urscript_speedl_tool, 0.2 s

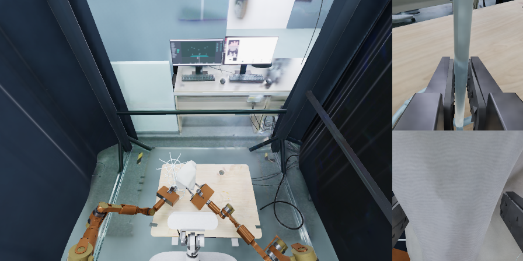R -60 1161 561, -73 -31 60, 65 -9 75, 53. L -184 1375 652, 52 31 80, 84 1 -55, 6. Camera 1450, -1 73 68, 100 2 0

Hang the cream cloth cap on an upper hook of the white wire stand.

speedl(in_tool([-0.001, -0.001, -0.001, 0.00, 0.00, 0.00]), a=5) # right
rq_move(213) # right
speedl(in_tool([0.000, 0.000, 0.000, 0.00, 0.00, 0.00]), a=5) # left
rq_move(255) # left
